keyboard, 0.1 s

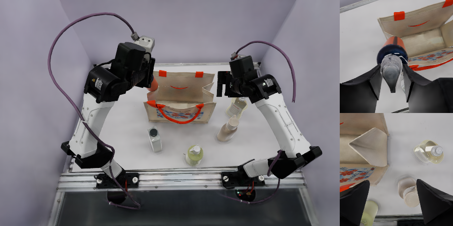R 249 649 480, -1 73 68, 100 1 0, 78. L -95 527 462, 20 55 81, 96 5 -27, 33. Camera 963, 0 87 50, 100 0 0

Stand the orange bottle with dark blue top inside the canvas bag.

R> d7 f5 s8 k1 e3 x1 L> d12 f5 k1 e2 x33
